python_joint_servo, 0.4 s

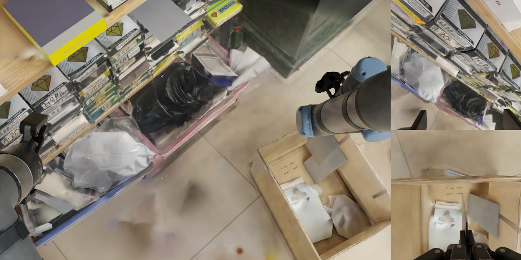R joints -97 -146 -105 -23 94 -22, 549 -485 352, -5 7 -100, 26 -96 -8, 5. L joints -74 -69 -139 -28 75 -54, 460 229 803, 59 -10 -80, 72 -38 58, 87. Camera 124 10 1556, 38 -8 -92, -20 -98 0
right.servo_j([-1.687, -2.544, -1.832, -0.395, 1.637, -0.386])
right.gripper.move(0.005)
left.servo_j([-1.291, -1.207, -2.434, -0.481, 1.310, -0.945])
left.gripper.move(0.087)

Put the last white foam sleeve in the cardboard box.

right.servo_j([-1.687, -2.832, -1.690, -0.246, 1.636, -0.387])
right.gripper.move(0.000)
left.gripper.move(0.088)
